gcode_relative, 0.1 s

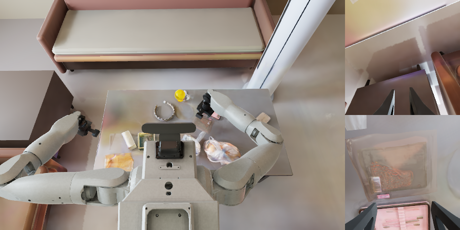R 587 -227 90, -6 4 -100, 61 80 0, 63. L 422 558 152, 7 15 -99, -92 38 0, 18. Camera -168 -16 1382, 50 1 -86, 0 -100 -1

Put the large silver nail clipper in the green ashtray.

T1 G91 G1 X11.4 Y-25.4 Z-2.6 A-0.4 B-0.7 C1.8 S64.9
T2 G91 G1 X0.0 Y0.0 Z0.0 A0.0 B0.0 C0.0 S17.5
